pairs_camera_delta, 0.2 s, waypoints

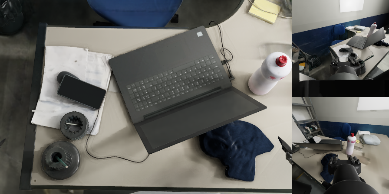R 413 114 1105, -35 -56 75, 90 -41 11, 49. L -430 114 1089, 45 -48 75, 81 57 -12, 49. Camera 1311, 0 -27 -96

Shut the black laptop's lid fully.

R: position x=-61 y=-13 z=+25 rotation rx=+1.5 ry=+0.8 rz=-9.1 grip=-42 | L: position x=+21 y=+13 z=+9 rotation rx=-0.2 ry=+1.3 rz=+14.2 grip=-13
